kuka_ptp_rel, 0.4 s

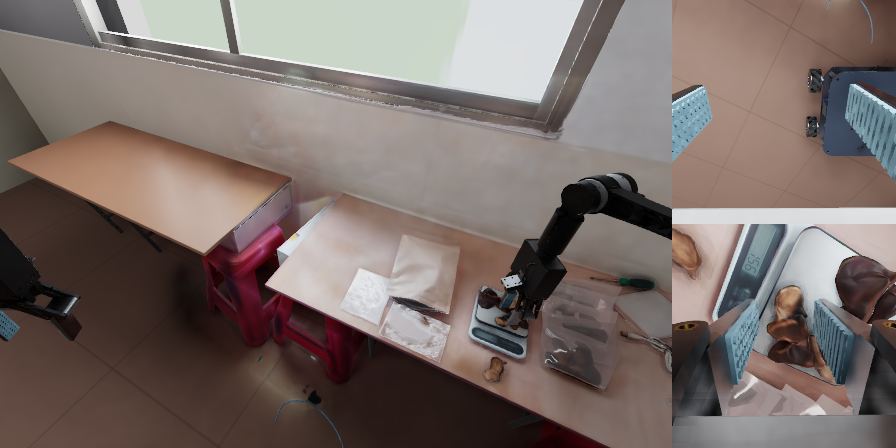R joints -12 43 -64 86 79 -73, 550 -427 83, -1 0 -100, 100 1 -1, 38. L joints -22 6 -110 80 -111 152, 364 445 315, -3 1 -100, 1 -100 -1, 84. Torso joints 135. Base. Camera 107 4 764, 75 -1 -66, -1 -100 0

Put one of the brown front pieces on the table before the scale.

R: PTP_REL {A1 -1.24, A2 1.08, A3 1.55, A4 -0.11, A5 -1.45, A6 -0.28}
R: GRIP(40.2)
